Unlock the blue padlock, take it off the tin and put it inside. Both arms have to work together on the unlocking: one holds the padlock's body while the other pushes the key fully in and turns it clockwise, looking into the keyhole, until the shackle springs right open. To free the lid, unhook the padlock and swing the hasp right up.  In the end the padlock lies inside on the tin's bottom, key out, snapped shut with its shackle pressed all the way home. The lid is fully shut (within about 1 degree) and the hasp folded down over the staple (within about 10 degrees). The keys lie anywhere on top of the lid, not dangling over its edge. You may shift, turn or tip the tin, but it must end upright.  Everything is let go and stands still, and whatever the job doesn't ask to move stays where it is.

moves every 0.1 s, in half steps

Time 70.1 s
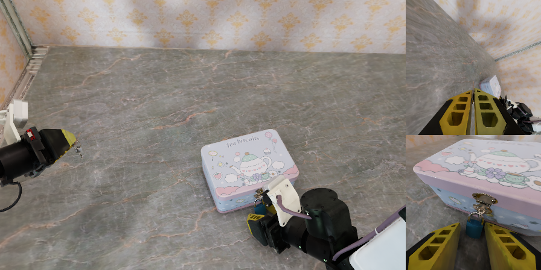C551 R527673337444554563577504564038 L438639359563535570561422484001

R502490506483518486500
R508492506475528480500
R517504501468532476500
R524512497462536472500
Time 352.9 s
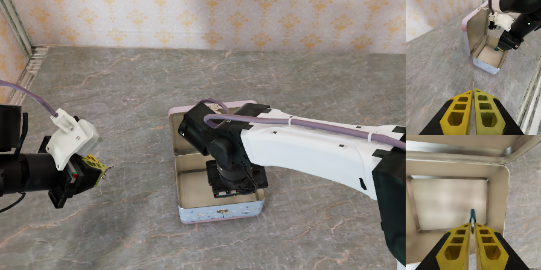C551 R517661345511596526598486510004 L457634339563562546559499419000

R504530505497502482497
R507526502497500484497
R511522501498500488497
R507520504501500489497
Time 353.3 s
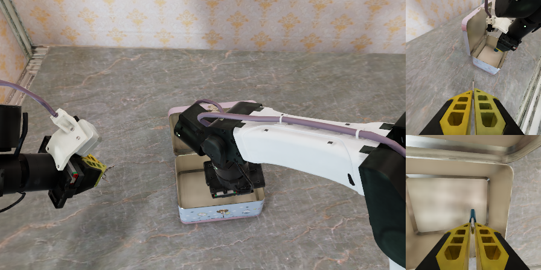C551 R517662345514596525598484510004 L457634339563562546559499419000

R507522504501500489497
R507522504501500489497
R505520503502500491497
R503512503
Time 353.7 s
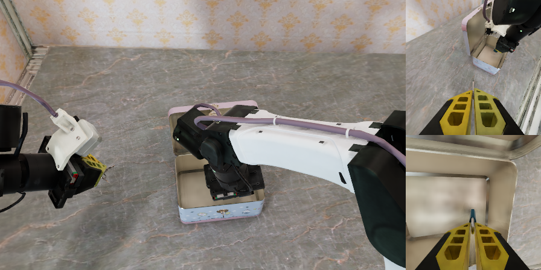C551 R518665345517595525597480510004 L457634339563562546559499419000

R501504502
hold
hold
hold
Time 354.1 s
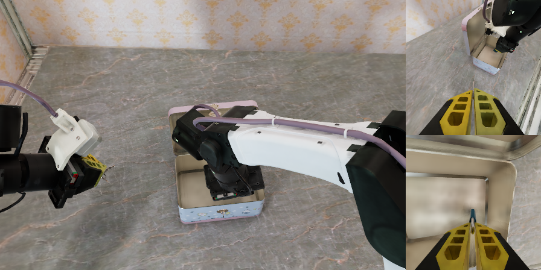C551 R518665345518595525597479510004 L457634339563562546559499419000

hold
R498508499
R498514499
R499518498
R501522496
R503524495
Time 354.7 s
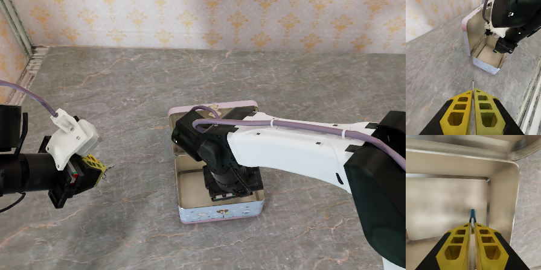C551 R517666345518595526597479510004 L457634339563562546559499419000

R503524495
R503524495
R505524494
R505524494
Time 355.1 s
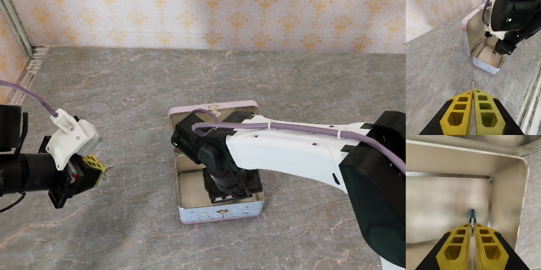C551 R517667345518595526597479510004 L457634339563562546559499419000

R505526494
R500500500500500500497
hold
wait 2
R499500502501500502514
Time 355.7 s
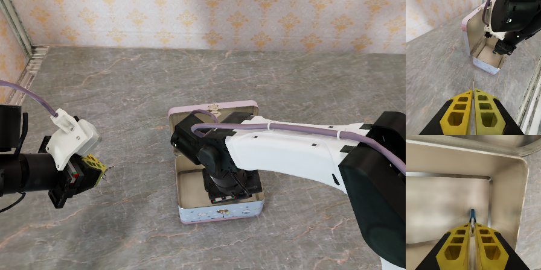C551 R517667345518595527597479510005 L457634339563562546559499419000

R499500502501500502505
hold
hold
hold
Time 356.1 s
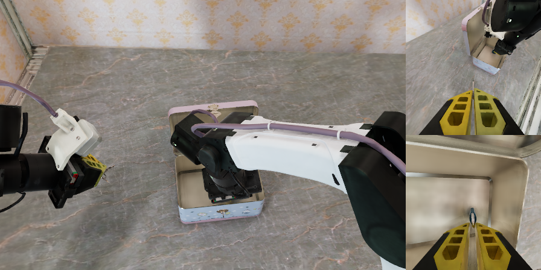C551 R517667346518595527597479510006 L457634339563562546559499419000

hold
hold
R499500498500500500506
R498502499500500500506
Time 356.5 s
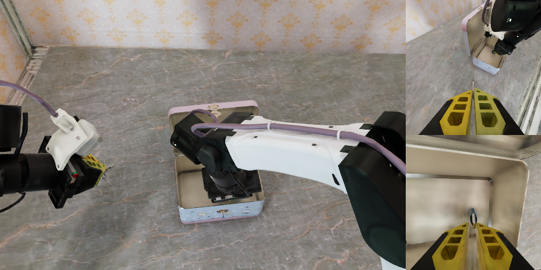C551 R517667346517595527597479510010 L457634339563562546559499419000

R493502498499500502505
R489502497499500504500
R482502497500500506500
R475504495498500509500
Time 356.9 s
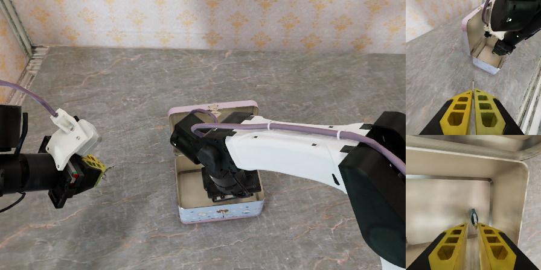C551 R516667346517595528597480509013 L457634339563562546559499419000

R470504492499500511500
R464506492498500513500
R464508492498498513506
R464508492498500513506
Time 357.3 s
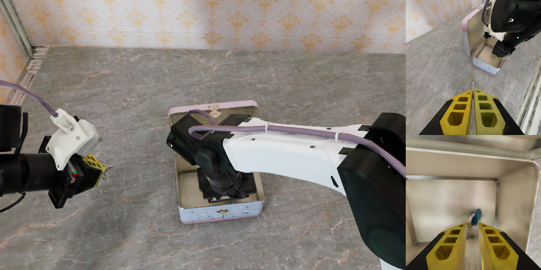C551 R513667346513595529598484509017 L457634339563562546559499419000

R469508493497500511500
R470510492497500511500
R470508492497500511500
R470508492497498511500
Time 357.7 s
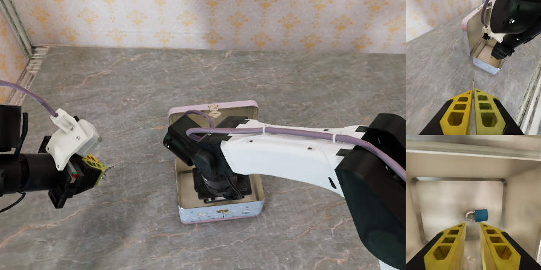C551 R510668346509595529599488509019 L457634339563562546559499419000

R475508493496498507500
R481508493495498506500
R486508494495500506500
R486504494
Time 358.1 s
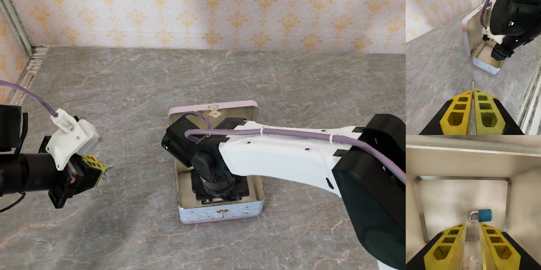C551 R509668345508596528599489510019 L457634339563562546559499419000

R486502494
R488502495
R490502495
R491502497
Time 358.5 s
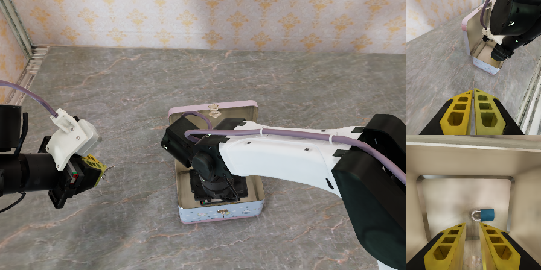C551 R508669345506596527599491509019 L457634339563562546559499419000

R493502498
hold
hold
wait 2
R506474492511498507500
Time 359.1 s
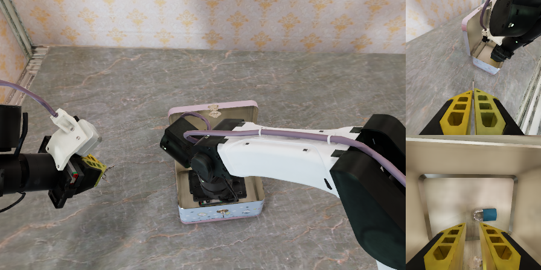C551 R507669344505596527599492510019 L457634339563562546559499419000

R512450484521498514500
R516424470529498518500
R516398464534500517500
R512382469533502513500
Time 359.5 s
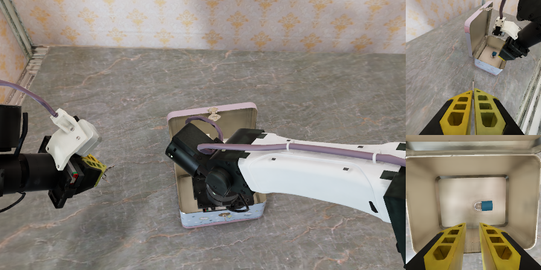C551 R507660339496593536599499512019 L457634339563562546559499419000

R513380473527504506500
R522382491516506499506
R527376506508506493506
R527370540502506493511
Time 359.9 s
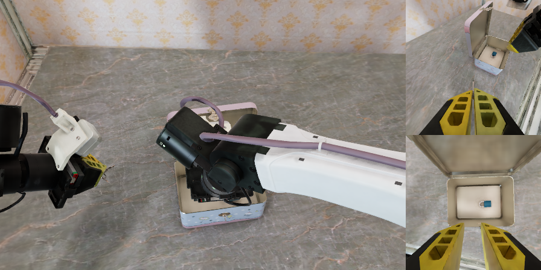C551 R504641338491590544599504512026 L457634339563562546559499419000

R529378556498506492508
R536408571492504486511
R535446569483498480507
R532482551481494479500
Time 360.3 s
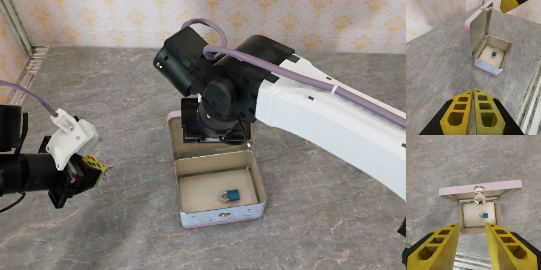C551 R503623352491588546600507507039 L457634339563562546559499419000

R529500535484492482500
R529508520487492485500
R524504516490492488500
R519502513493494492500
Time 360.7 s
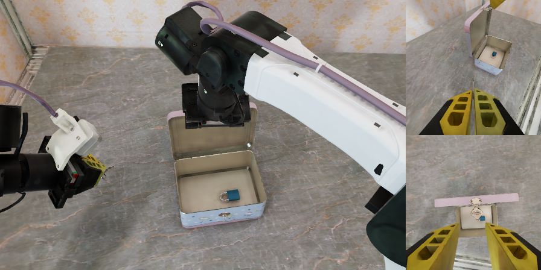C551 R504623358494591541600503508039 L457634339563562546559499419000

R518502511496494493500
R518506511496494493500
R517508514496496493500
R516508518498496492500
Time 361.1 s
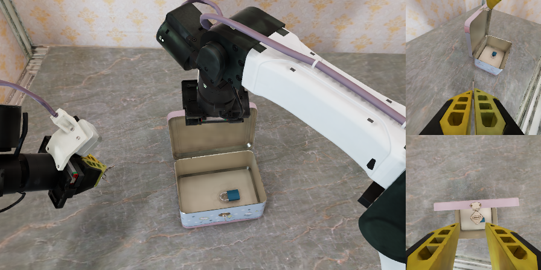C551 R504624360494591541600503509039 L457634339563562546559499419000

R516510518498496492500
R517508516498496494500
R516502512498498494500
R515500508
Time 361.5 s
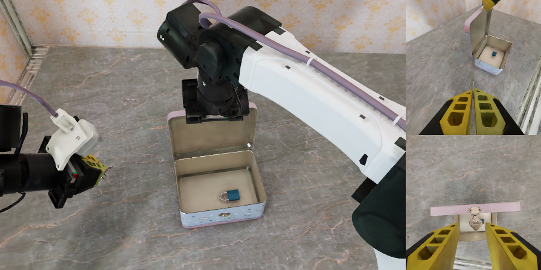C551 R504625361495591540600502509039 L457634339563562546559499419000

R514498504
R517502501498496494500
R517502501498496494500
R517502501498498494500
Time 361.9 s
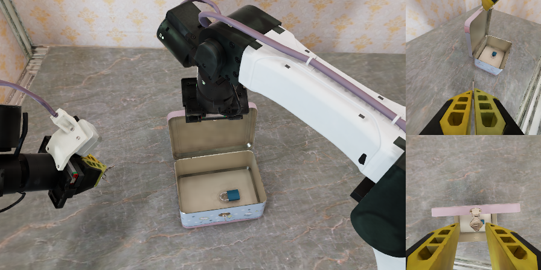C551 R504625362495591540600502510039 L457634339563562546559499419000

R517502501
R513502500
R508500498
R504500499
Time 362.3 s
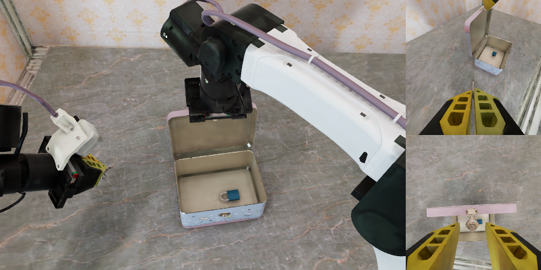C551 R506625362496592540599500510039 L457634339563562546559499419000

hold
hold
hold
R500504500500496500500
R498510499500490500500
